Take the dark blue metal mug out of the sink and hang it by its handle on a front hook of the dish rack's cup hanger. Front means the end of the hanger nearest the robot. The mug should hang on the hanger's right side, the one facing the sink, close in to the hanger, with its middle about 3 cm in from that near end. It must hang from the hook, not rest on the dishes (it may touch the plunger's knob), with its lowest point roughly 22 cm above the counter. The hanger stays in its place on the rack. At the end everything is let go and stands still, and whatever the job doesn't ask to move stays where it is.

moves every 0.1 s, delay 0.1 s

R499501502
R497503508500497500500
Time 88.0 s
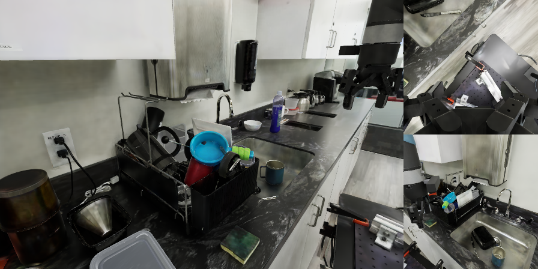C521 R610534384502600501600498507085

R494506517500493501500
R490510528499489501500
R485515541499484502500
R482521552499480502500
R479528563499475503500
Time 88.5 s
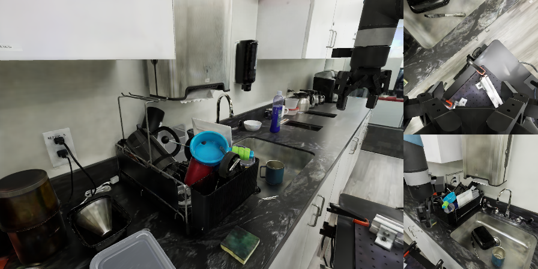C521 R606538393500600501598500520085

R477536572500472504500
R476544580500468504500
R476553586501465504500
R477561590501463505500
R479569592501461505500
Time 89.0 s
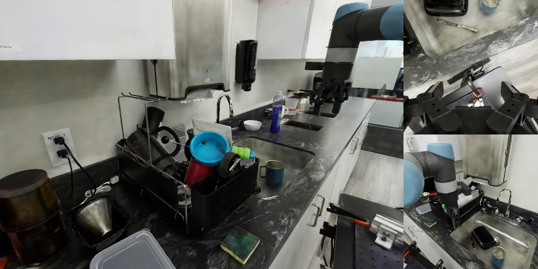C521 R600549415496600500588503548085

R481577592502460505500
R484584590502460505500
R486590586503460505500
R490595581504460505500
R493597574504461505500
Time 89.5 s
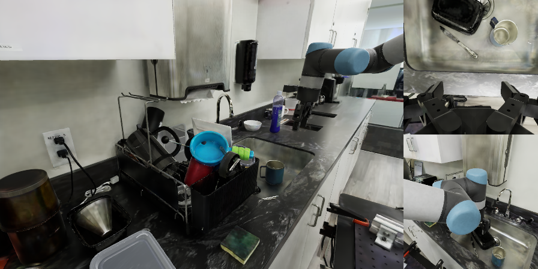C521 R594573442491600500561506579085

R496598567504462505500
R498597559505464505500
R500593551505467504500
R502587543505470504500
R503579535504473503500
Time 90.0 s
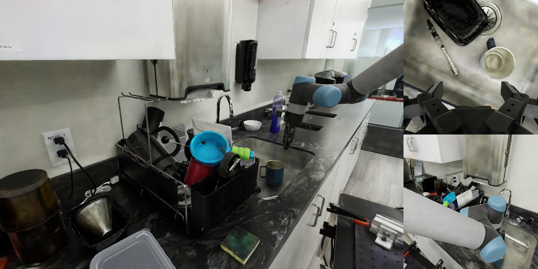C521 R593601461485599501527503596085

R504569528503477503500
R504556520503482502500
R503542514502487502500
R502527508501492501500
R502517504500495500500
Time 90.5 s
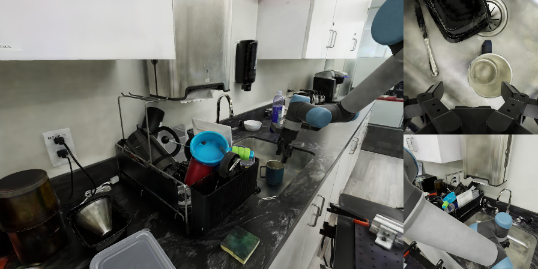C521 R594618468483598501506500600085

R501509502
R501506500
R501504500
R501503499
R501503499
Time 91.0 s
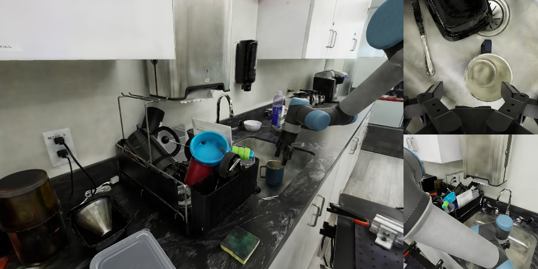C521 R594620469483599501504500600085

R501502499
hold
hold
hold
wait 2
R498504497500501501483
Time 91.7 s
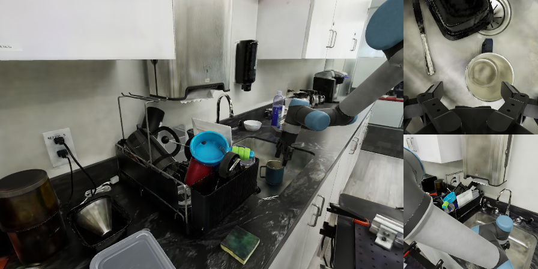C521 R594620468483599500504501600085

R496509495500502501483
R496510494500502501483
R495513493
R494514493500501500483
R494514493500501500485
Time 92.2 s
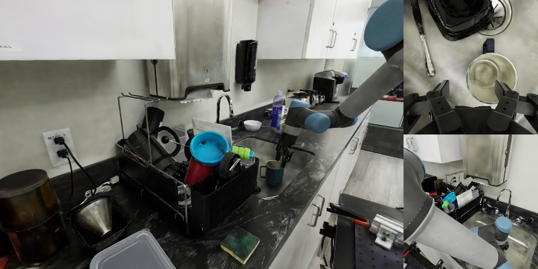C521 R593623467482598500506501600068

R495515494500501500479
R496515495500501500479
R497514496500501500493
R497513496500500500494
R498512497500500500495
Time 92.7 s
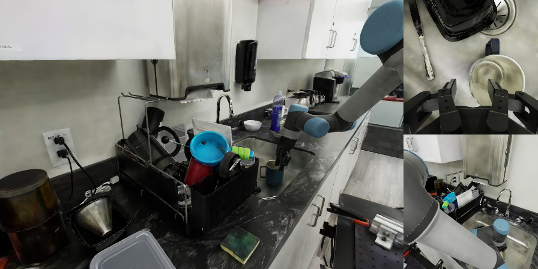C521 R592627466483598501507500600047

R498512497
R498511498
R498510498
R498509498
R498508498
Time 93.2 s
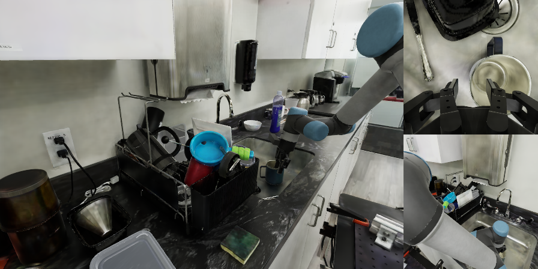C521 R592630466483598501507501600042

R499507498
R499506498
R499506499
R499506499
R499505499
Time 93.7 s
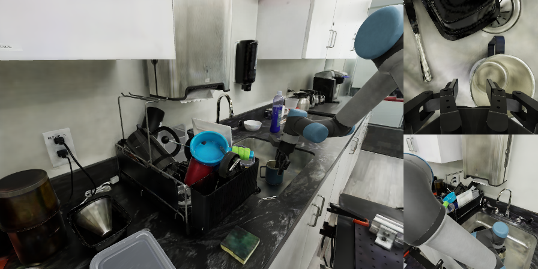C521 R592632466483598501507501600042

R499505499
R499505499
R499505499
R499505499
R499504499
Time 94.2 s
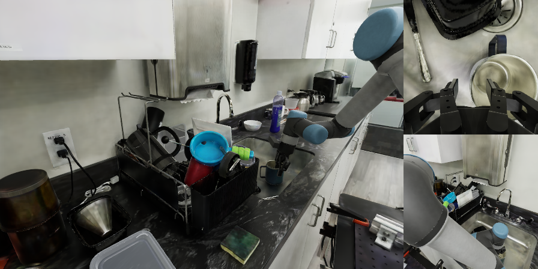C521 R592633466483598501507501600042

R499504499
R499504499
R499504499
R499504499
R499503499
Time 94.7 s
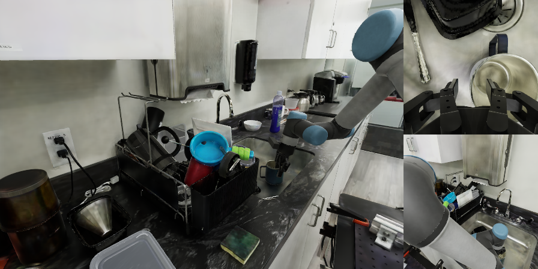C521 R592634466483598501507501600042

R499502499
hold
hold
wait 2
R499500499500500500460
R499500499500500500460
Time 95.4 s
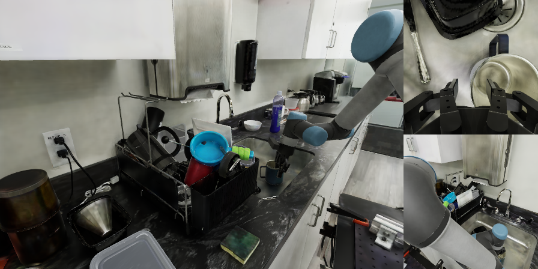C521 R592634466483598501507500600042

R499500500500500500460
R500500500500500500460
R500500500500500500474
R500500501500500500490
R500500501500500500493
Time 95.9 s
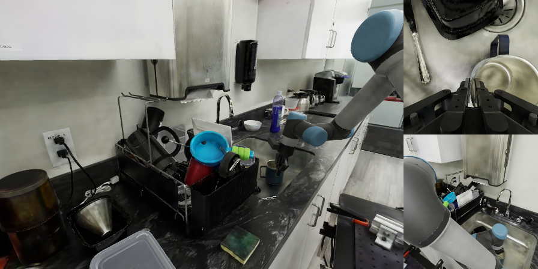C521 R592635466483598501507500600007

R500500501500500500493
R500500500500500500493
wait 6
R500493500
R500486500
R500472500
R500458501
R500440501
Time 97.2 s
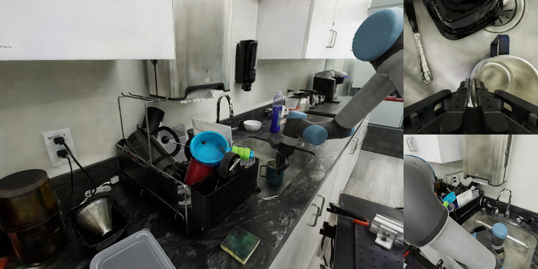C521 R592630465483598500507501600007

R499426500
R495416496501497501493
R491409493501495502493
R492428494501495502493
R486428488500492503493
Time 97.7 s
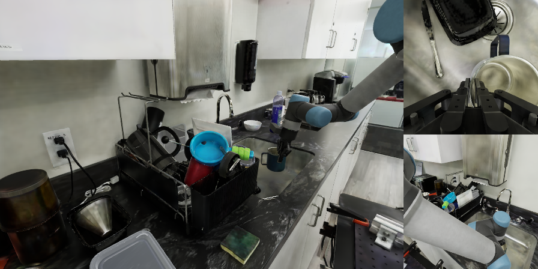C521 R591610464482598499504502600007

R482428483500489503493
R475424477499485505493
R470420471499482506493
R475437476500486505493
R473436474499484505493
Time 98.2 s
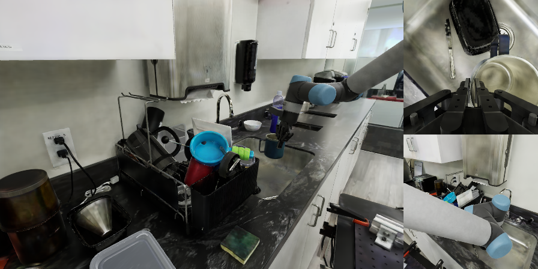C521 R585590458479598495491503600007

R471434471499483505493
R467428468499481506493
R464423464499479507493
R472438472499483506493
R472437471499483506493
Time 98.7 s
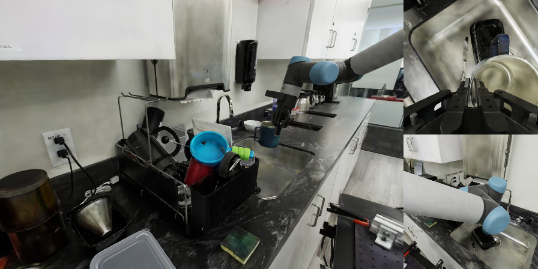C521 R576572449475596488473504596007

R471436471499483506493
R468430467499481506493
R465424464499479507493
R472439471499483505493
R472437471499483506493
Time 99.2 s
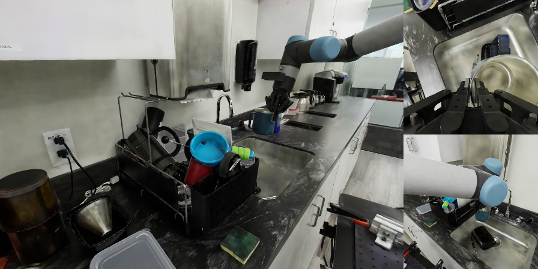C521 R567553439472594481455504589007

R472436470499483506493
R469430467499481507493
R466424463499479507493
R473439470499484506493
R475443472499485505493
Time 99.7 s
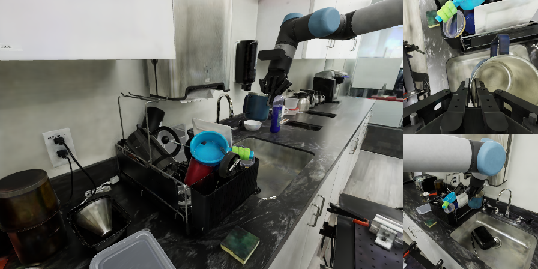C521 R558535430471592474439503579007

R477446474500486505493
R480453477500488504493
R482458480500489504493
R487470486500492503493
R492481491500495502493
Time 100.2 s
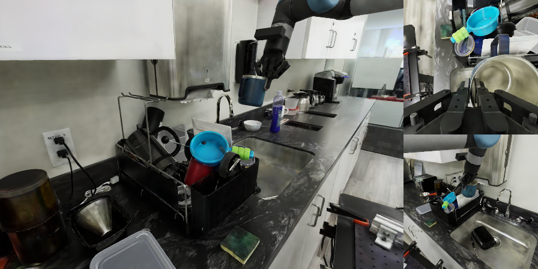C521 R552522424471591469429501570007

R495488495500497501493
R497493497
R498496499
R499497499
R499498500
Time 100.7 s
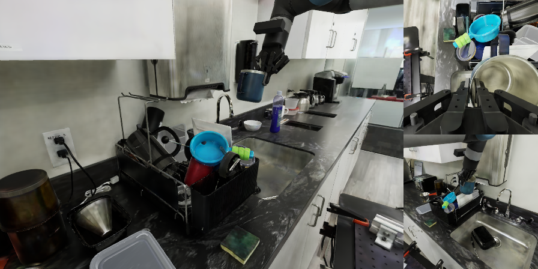C521 R551519423471590469427501569007

hold
hold
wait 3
R489502495
R460505480
R422510456501500499493
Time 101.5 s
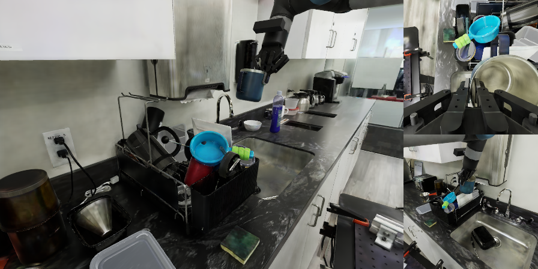C521 R549519422471590469427501568007

R386515428
R401513436
R390515417
R421511436
R419511427
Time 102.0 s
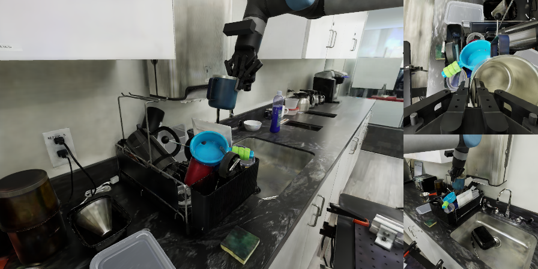C521 R520523403472591469427501568007

R433509435
R450507451
R468504467
R482502482
R491501492
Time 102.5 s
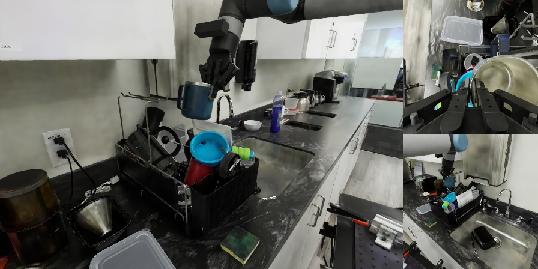C521 R504525387472591469427501568007

R496501497
R498500499
hold
hold
hold
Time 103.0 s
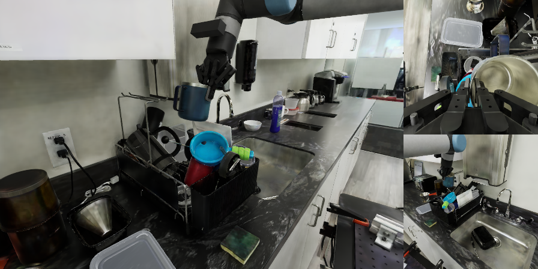C521 R503525387472591469427501568007

hold
R496500504
R491500507
R486500510
R484500512
R482502513
R482503513
R482506513499500500493
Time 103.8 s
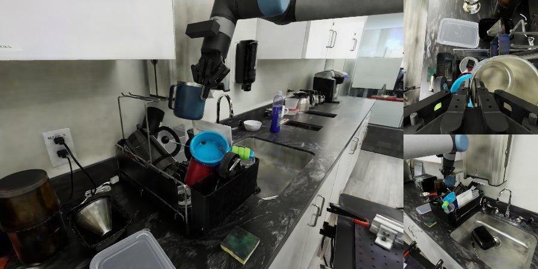C521 R498525390472591470427500568007

R483508513
R483509513498501501493
R483510513
R484512512496501503493
R485513511495501505493
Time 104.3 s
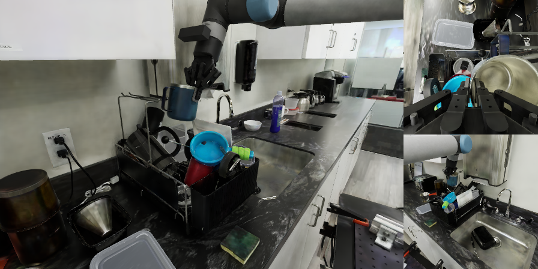C521 R492528394470590468427501569007

R486516510493502507493
R487517508491502509493
R491515506492502507493
R492515504492501508493
R494515503491501508493
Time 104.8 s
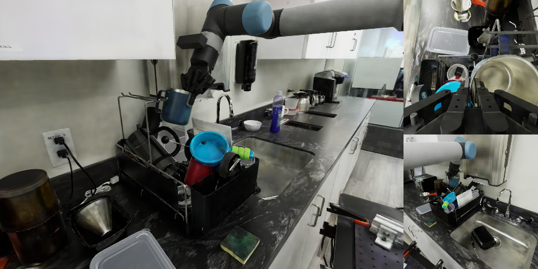C521 R488532396463585462429500570007

R494514502492501508493
R495514500491501509493
R495514499491501509493
R496514498490501509493
R496512498491501509493
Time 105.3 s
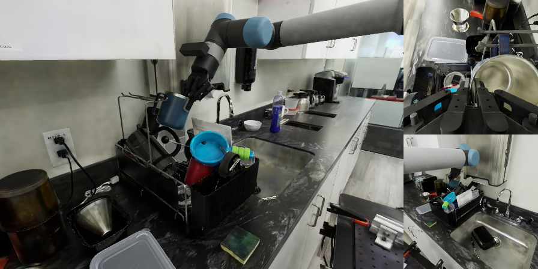C521 R486535396456578456429500571007

R497511498491501509493
R497510498491501509493
R497509498492501508493
R498508498492501507493
R498508498493501507493
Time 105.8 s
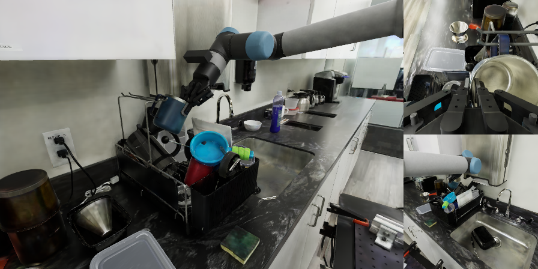C521 R485538395448569450430500571007

R498507498494501506493
R499507499494501505493
R499506499495501505493
R499506499495500505493
R499505499495500505493
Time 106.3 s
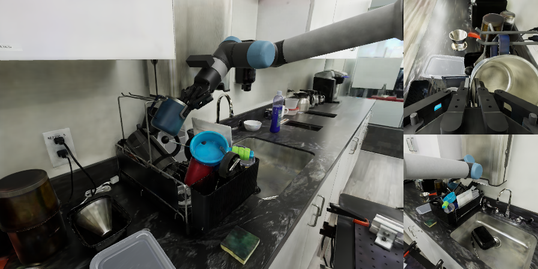C521 R484539394444563446430499572007

R499505498495500504493
R499505498495500504493
R499505498496501504493
R499505499496501504493
R500505499496501504493
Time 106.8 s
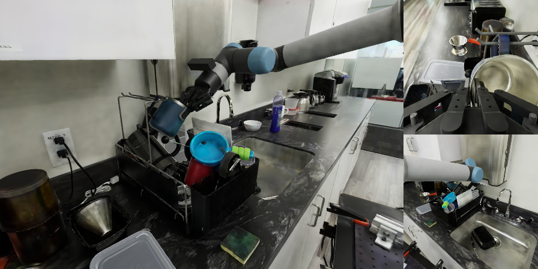C521 R483540394441558444431499572007

R500505499496501504493
R500505499495500504493
R499505499495500504493
R500504499496500503493
R500503500497500502493
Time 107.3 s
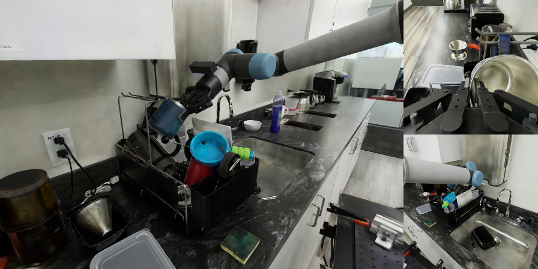C521 R483541393438553441431499572007

R501503500
R501502500
R501502500
R501502501
R501502501
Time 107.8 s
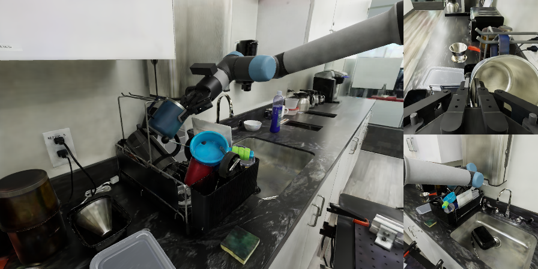C521 R483541393438551441431500572007

hold
hold
hold
hold
hold
R500499499501500500532
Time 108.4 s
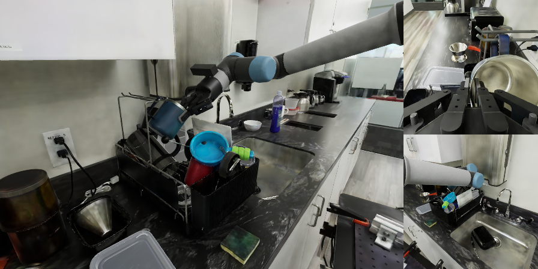C521 R483542393438551440431500572007

R500499499501500500532
R500499499501500500532
R500499499500500500532
R500499499500500500518
hold
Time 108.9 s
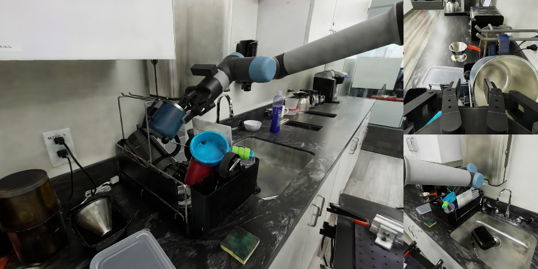C521 R483542393438551441431500572039

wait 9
R503496503
R506493506
R512486512
R517479518
R527469523500500500507
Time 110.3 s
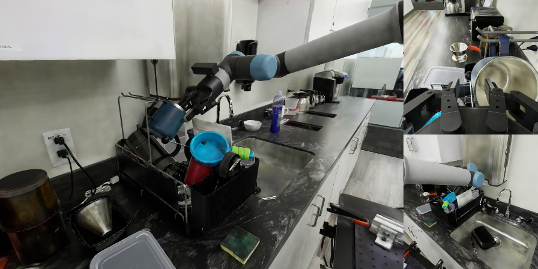C521 R485540394438551440431500572038

R535460526501500500507
R544453522501500500523
R549449518501500500523
R553447514501500501533
R555446511500500501532
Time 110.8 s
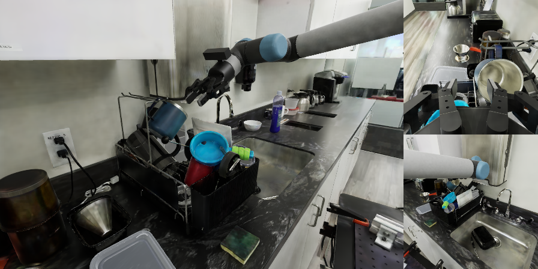C521 R496527400438551440431500572060

R548453509500501501525
R541460507500501500523
R528472506501501500509
R518482504501500500507
R510490503
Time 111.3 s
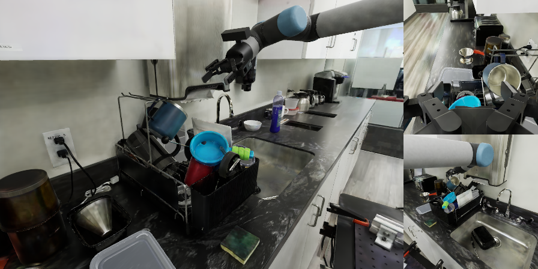C521 R509516402438551441431500572085

R505495503
R503497503
R502498503
R501499502
hold
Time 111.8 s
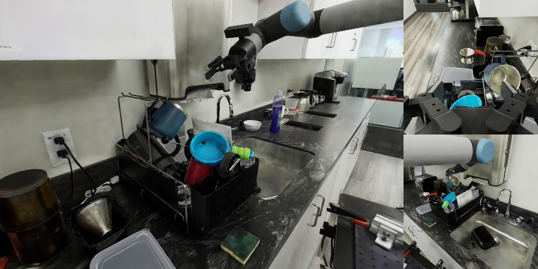C521 R510514402438551441431500572085

hold
hold
hold
hold
hold
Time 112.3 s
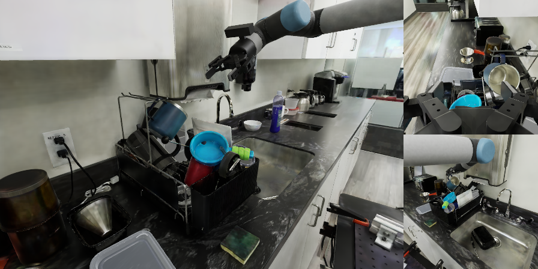C521 R510514403438551441431499572085

hold
hold
hold
hold
hold
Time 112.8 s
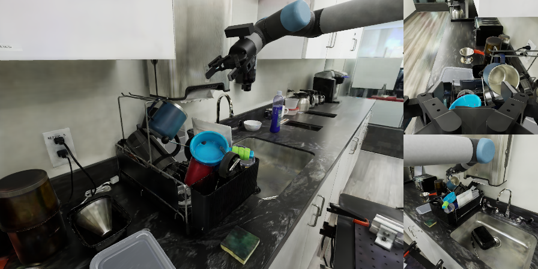C521 R510514403438551441431499572085

hold
hold
hold
hold
hold
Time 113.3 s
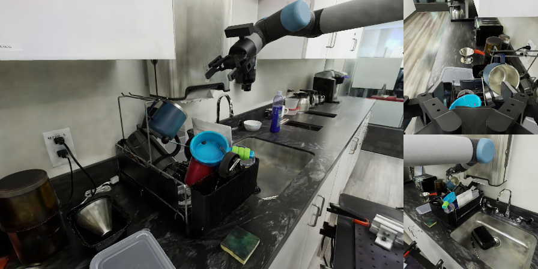C521 R510514403438551441431499572085

done
